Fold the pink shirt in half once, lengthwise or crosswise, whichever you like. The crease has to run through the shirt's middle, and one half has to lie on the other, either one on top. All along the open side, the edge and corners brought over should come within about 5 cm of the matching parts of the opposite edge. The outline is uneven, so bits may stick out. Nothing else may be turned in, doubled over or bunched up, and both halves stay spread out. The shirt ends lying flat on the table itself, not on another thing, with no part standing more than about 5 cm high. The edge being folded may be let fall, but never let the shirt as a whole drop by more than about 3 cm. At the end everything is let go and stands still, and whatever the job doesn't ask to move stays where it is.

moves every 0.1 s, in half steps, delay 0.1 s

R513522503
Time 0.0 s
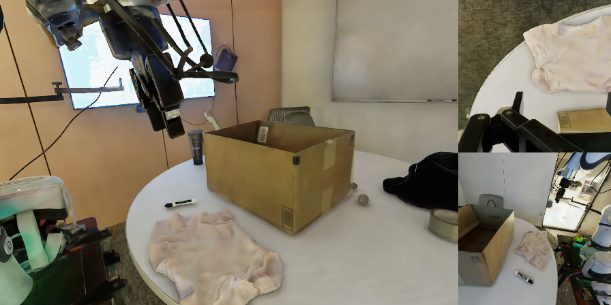C516 R473517335516599507447503585087e345436314

R528544507
R542566512499500502500
R552582515
R554586516499502504500
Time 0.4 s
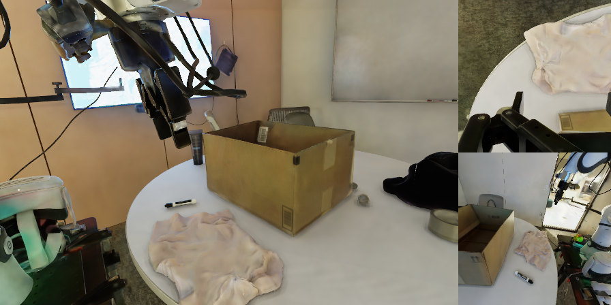C516 R476522336516599506447503585087e349434315

R556588518501502506492
R556588518499504507492
R558586517499504507494
R548558511
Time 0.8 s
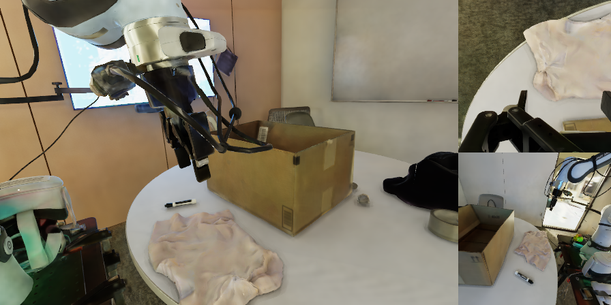C516 R482538338512599505447503585079e363430320

R551558511499502504493
R554562511498502506493
R556572511499502507500
R548556508498502506500
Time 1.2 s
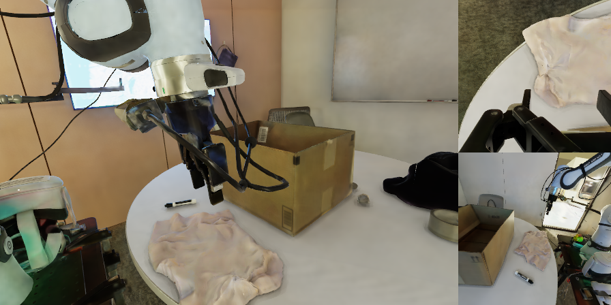C516 R486546339509600503449502586072e373429324

R549564507498500506494
R550568508498500506494
R555578509498500506500
R547560506
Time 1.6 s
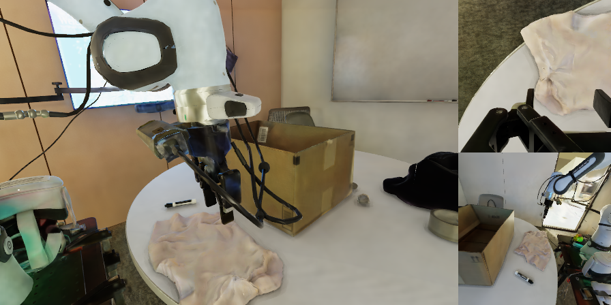C516 R490556341505600502450500587066e385430330

R546566504496500505495
R546572504498500506495
R546582507498500506500
R542564506
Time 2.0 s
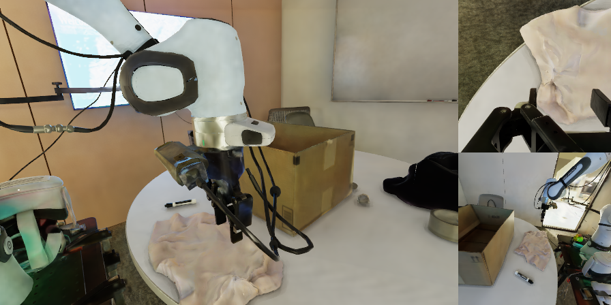C516 R494568342501600501452499588061e398433337

R542570506
R539576509
R539586509
R533566507
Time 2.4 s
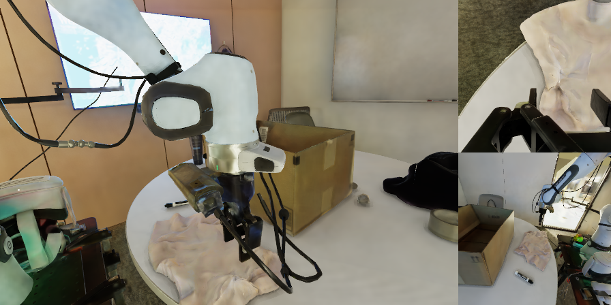C516 R497577342499600500452500588061e407436342

R531566503
R530560502
R529558503
R526554501
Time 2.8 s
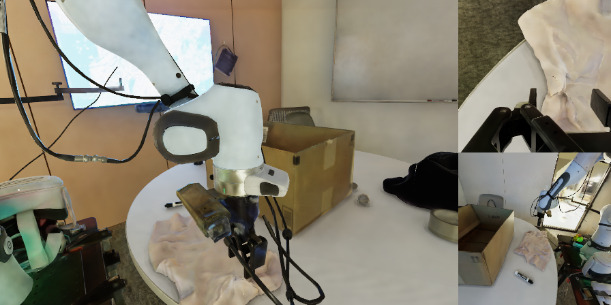C516 R498589343499600499452500588061e416442347

R524542502
R522534502
R522526502
R520522504
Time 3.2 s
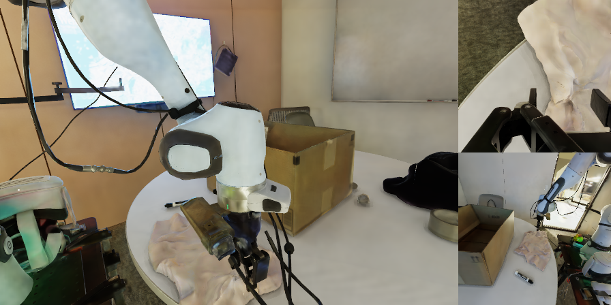C516 R499595343499600499452500588061e421445348

R519520503
R519518503
R519518503
R519518503
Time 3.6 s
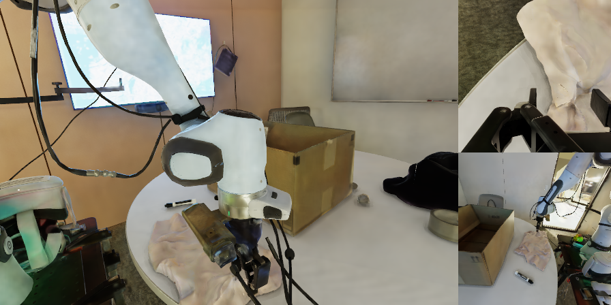C516 R499598343499600499452500588061e423447349

R519514503
R516508503
R516504503
R516500503
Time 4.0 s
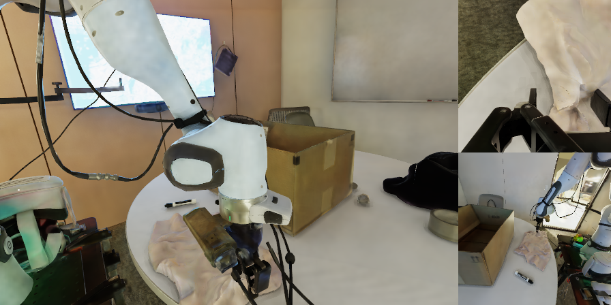C516 R500600343499600499452500587061e424448349

R516498503
R516498503
R514498502
R509500502
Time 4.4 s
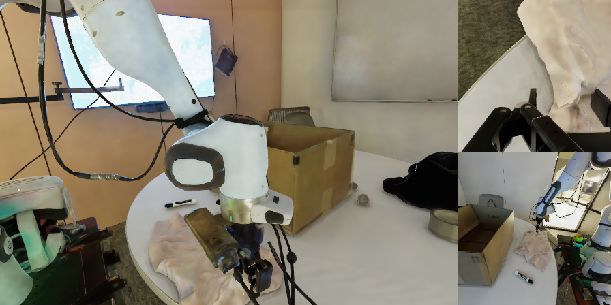C516 R501600343500600500451500587061e424449349

R504502501
hold
hold
hold
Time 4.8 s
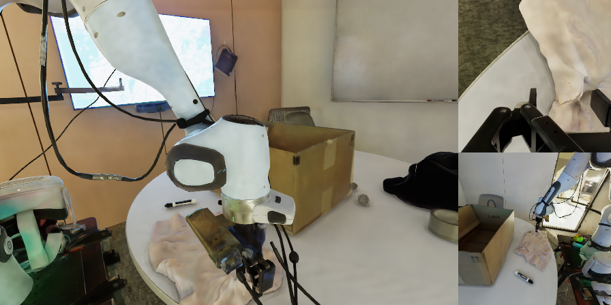C516 R502600343500600500451500587061e425449349

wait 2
R498504499
R500510497
R500514497
R500518497
R501520498
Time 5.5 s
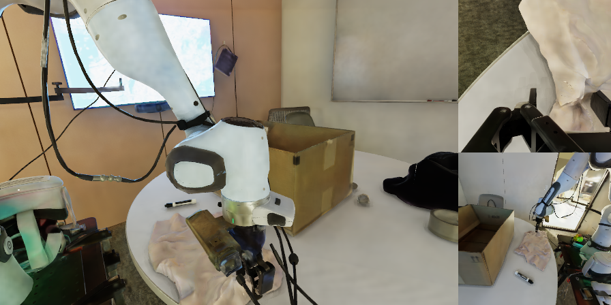C516 R501601343500600500451500587061e426450349

R501518498
R503518500
R503518500
R503518500
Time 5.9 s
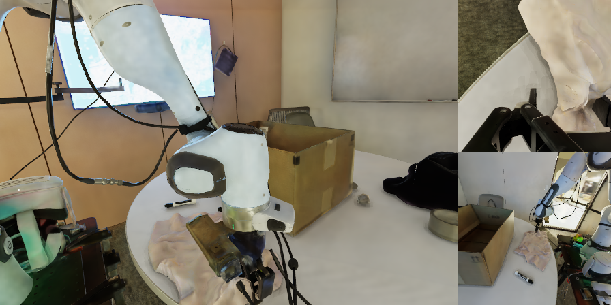C516 R501604343500600500451500587061e427451349

R501518498
R501520498
R501518498
R503518500
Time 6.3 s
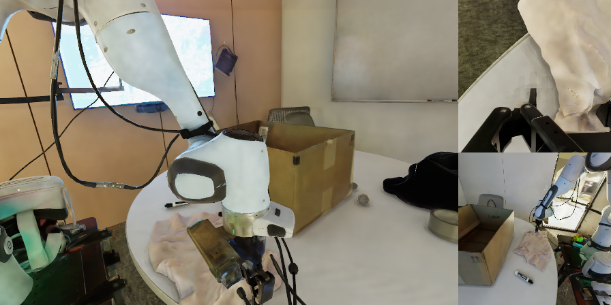C516 R501607343500600500451500587061e429453349

R503518500
R503516500
R500500500
R500500500
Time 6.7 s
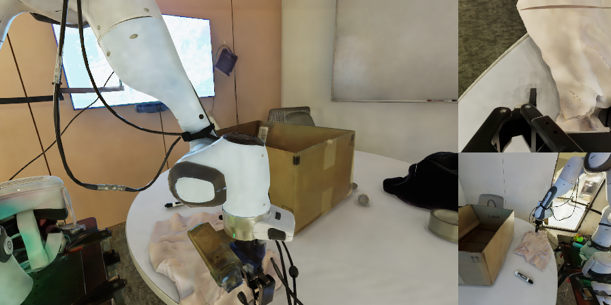C516 R502608343500600500451500587061e430453349

hold
hold
R498500499500500500460
R498500499500500500460
R498500499500500500460
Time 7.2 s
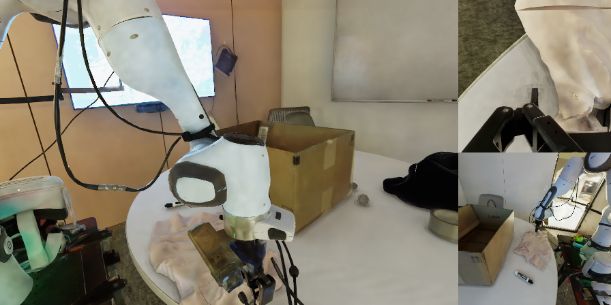C516 R502607343500600500451500587047e430453349

R497502497500500500460
R493504496499500502463
R488508498500500503473
R490506499499500502483
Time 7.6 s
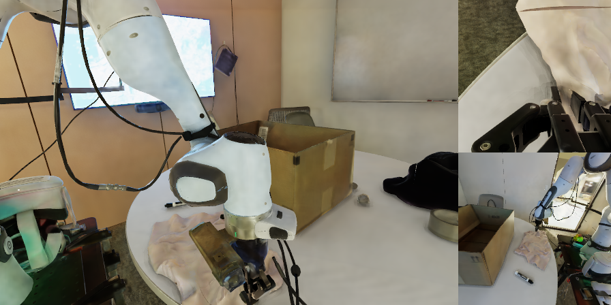C516 R503607343501600501451500587013e430453349

R492504501499500502491
R492478504499500502491
R491454505499500502491
R484414516
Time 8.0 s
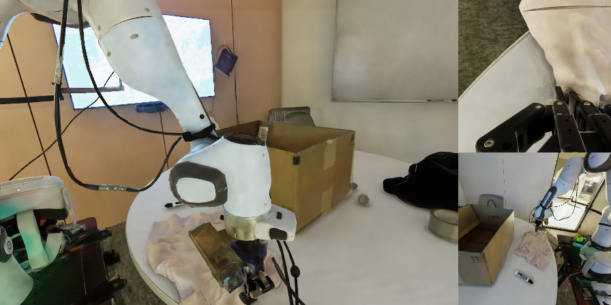C516 R503607343501600500451500587009e428452349

R478376526
R464348546
R452334564
R452372551
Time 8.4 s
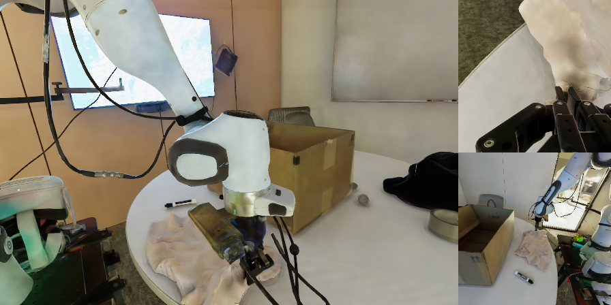C516 R502593348501600499449501586009e420446349

R446392552500504500492
R443408549496504499492
R453434531496504499492
R466452519
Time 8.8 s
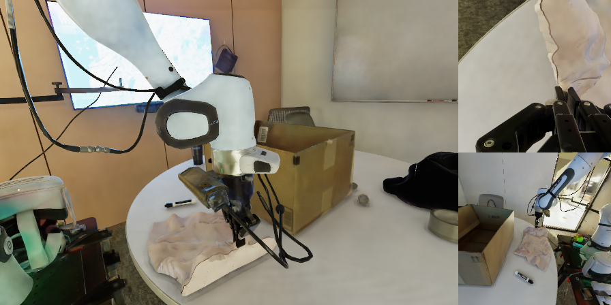C516 R497581356502600499449502586009e410439348

R476468501
R485478490
R489480488
R492480491
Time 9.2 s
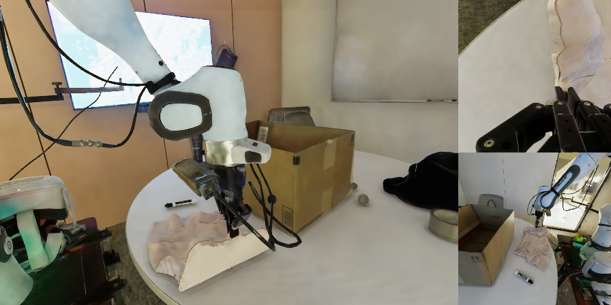C516 R495579358502600499450502586009e406436346

R493480496
R493484499
R494490501
R497498500
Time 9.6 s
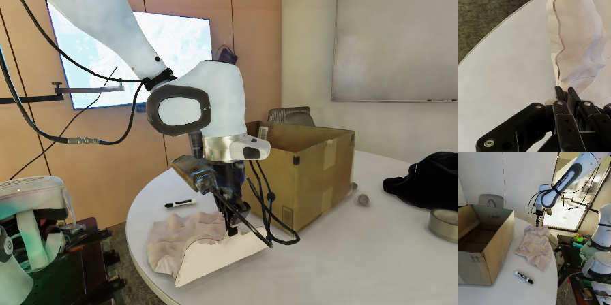C516 R494576357502600498451502587009e404436345

hold
R501504498
R503504500
R503504500
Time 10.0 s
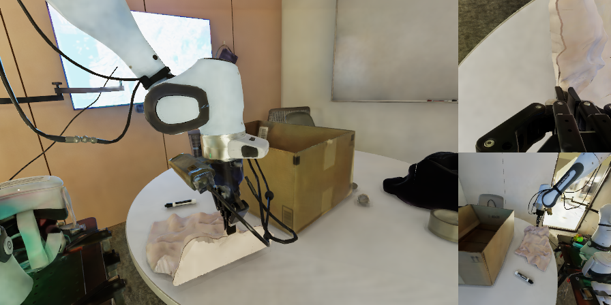C516 R493576357501600498451502587009e403435345

R503504500
R503504500
R503504500
R503504500
R503504500
R504504501
R504502501
R504502501
R506500499
R506500499
R507500501
R495484522497500497492
R484468541493502496492
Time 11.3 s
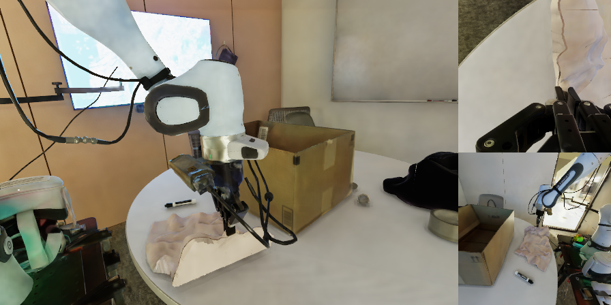C516 R493576357501600498451502587009e403435345

R469458562490502494492
R454448577488502493492
R443446578488502493492
R434450575488502493492
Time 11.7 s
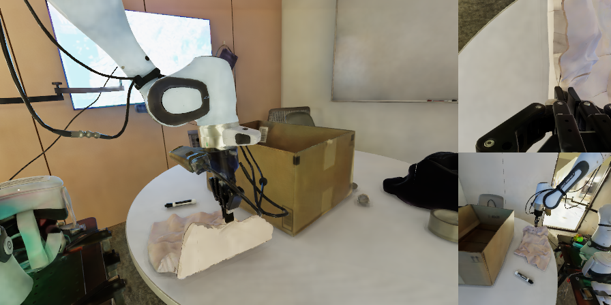C516 R491572368506599490451512586009e400434346

R430458574487502494492
R429464573485504493492
R443474549491504495492
R445480548490502494492
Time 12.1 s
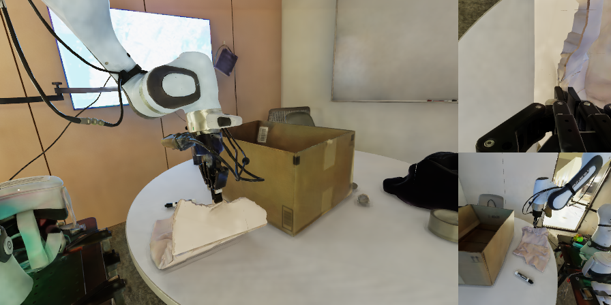C516 R485567379510598483452520585009e395432345

R443484549487502494492
R437486560482502493492
R447488547488502495492
R452492551487502494492
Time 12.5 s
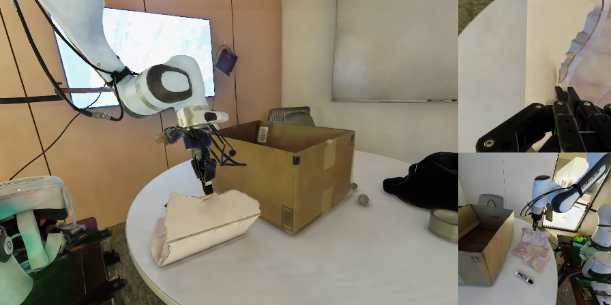C516 R476567390515596476453528584009e393432347

R456494552485502493492
R453498562481502492492
R465500549484502494492
R465512554484502494492
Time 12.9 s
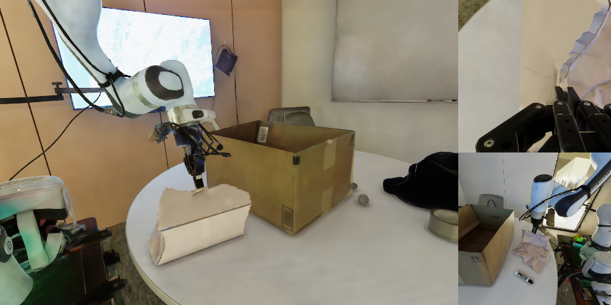C516 R471566397518594471454534582009e391432350

R467520556482504493492
R463528563481504492492
R472522549484502494492
R472530552485502496492
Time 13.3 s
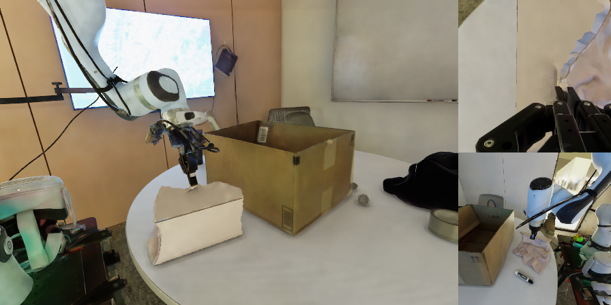C516 R464569407522591465456542579009e392435357

R472538552485502496492
R468544557484502494492
R474534544487502497492
R474544544490502497492
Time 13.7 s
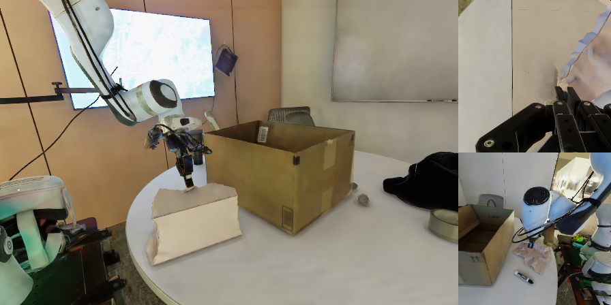C516 R459575415524589460457546577009e394438366

R477552543491502498492
R474562546491502498492
R474576544493502499492
R478578539494502501492
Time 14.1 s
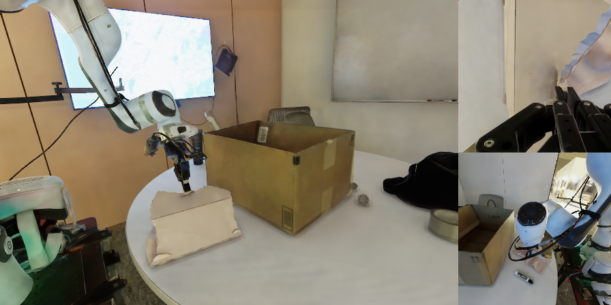C516 R456582421525587458457549576009e396443373

R484574531
R491562526
R495550522
R497542516
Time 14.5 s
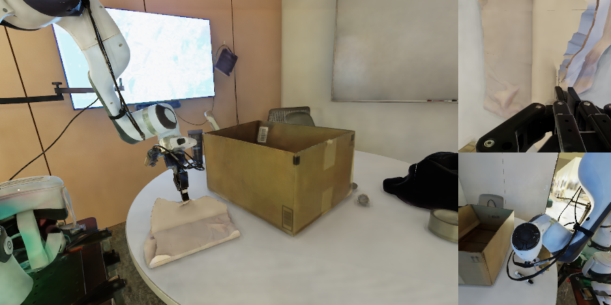C516 R453592425524586456458550575009e398449381

R495534512
R497530510
R495524509
R495522509
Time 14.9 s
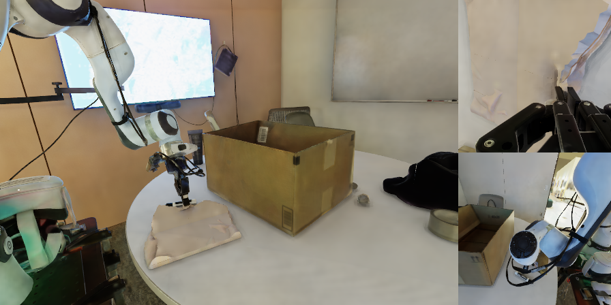C516 R453597426524586456458550575009e399452384

R496520507
R496520507
R498518506
R498514506501500498532
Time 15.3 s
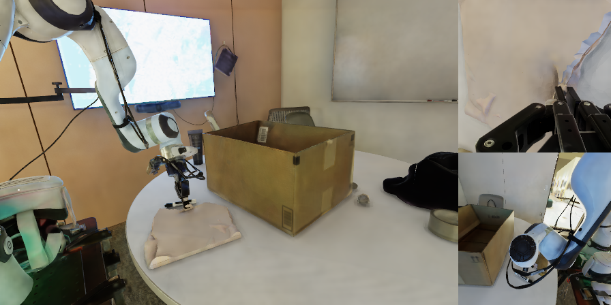C516 R453600426524586456458550575009e400454386

R496508505501500498532
R496504505501500498530
R496502505502500501520
R496502505502500501511
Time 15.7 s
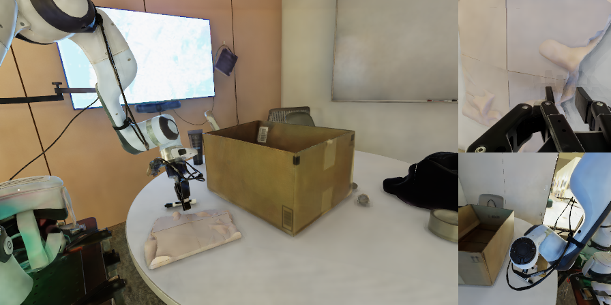C516 R453601426525586456458551575038e400455386

R497502503
R497502503
hold
hold
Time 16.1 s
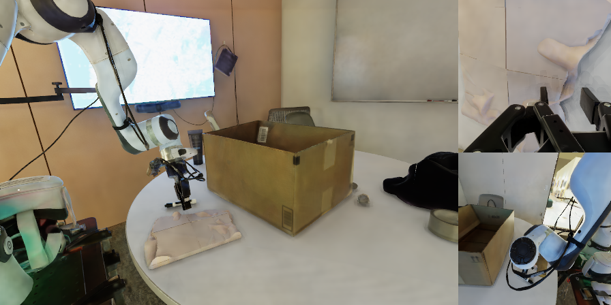C516 R453601427525586456458550575040e400455386

hold
hold
hold
hold
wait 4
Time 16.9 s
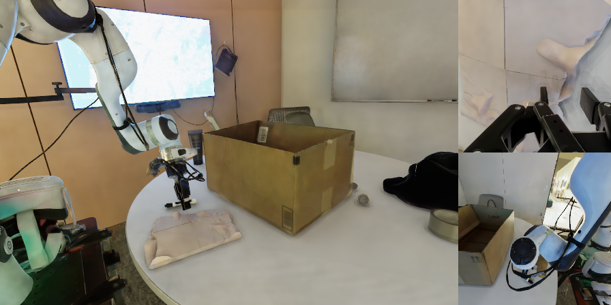C516 R453602427525586456458550576040e400455386

hold
R496478502
R495458503
R492424504500500500510
R488390498497500500510
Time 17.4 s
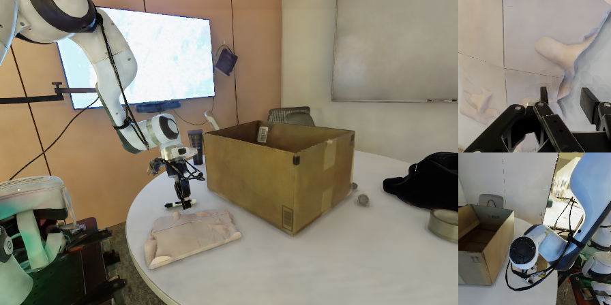C516 R453600428525587457458549576041e400454386

R483362489497500500515
R477346481496500502507
R473342470497498503508
R468346460
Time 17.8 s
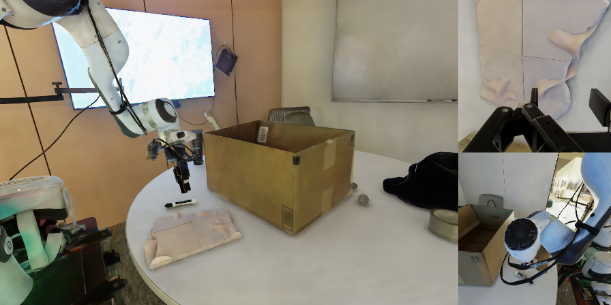C516 R453582430525587457459550577058e396446378

R468364455
R467384452
R472424458
R475456464
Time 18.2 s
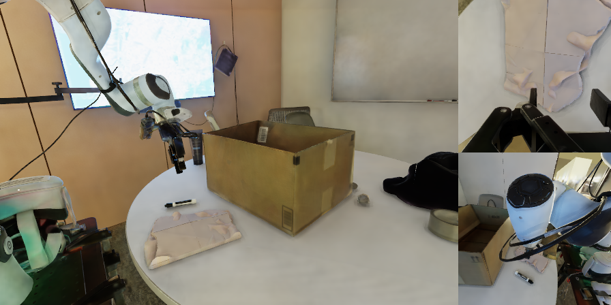C516 R451564428525587458459549577060e391439368

R479482469
R481492473
R484494476
R484492479
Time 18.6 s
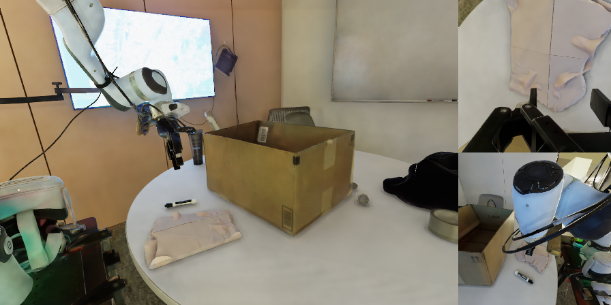C516 R450563426525587457459549577060e390437365

R486490483
R489490488
R495490493
R500494497
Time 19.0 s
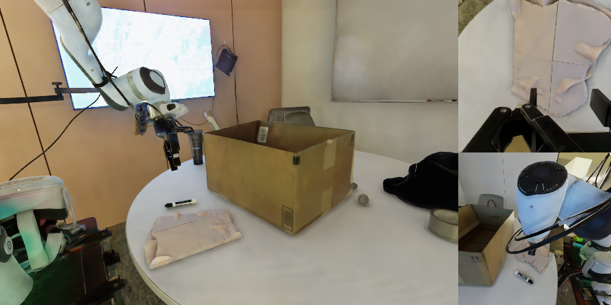C516 R448562424524587456458550576060e389436364

hold
R503502500
R503504500
R504504501
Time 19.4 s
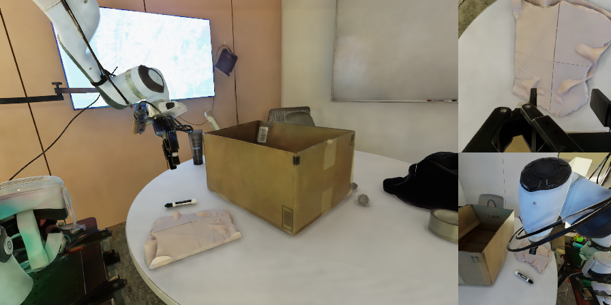C516 R448561424524587456458550576060e389436363

R503504503
R502504504
R502504504
R502504504
R502504504
R502504504
R502504504
R502504504
R502502504
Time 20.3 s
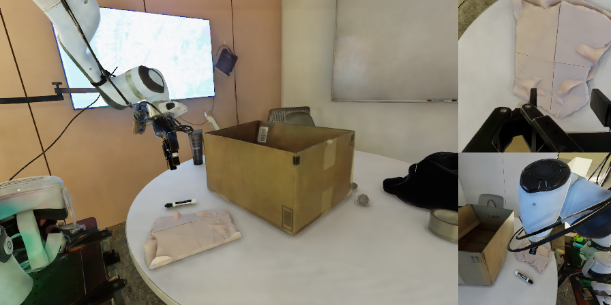C516 R448561424524587456458550575060e389436364

R503500505
R503500505
R503500505
R502500504
R502500504
hold
